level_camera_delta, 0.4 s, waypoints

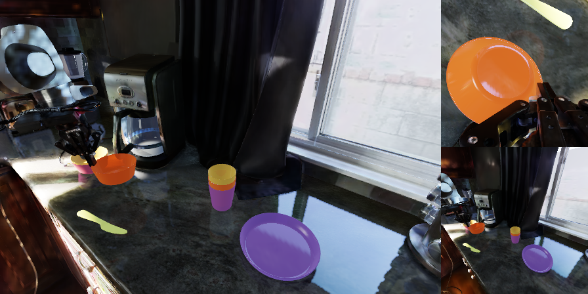R -364 355 567, 21 98 -1, -98 21 -8, 2. Camera 480, 0 47 88, 100 -1 0

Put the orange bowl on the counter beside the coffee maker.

R540527473503500499498
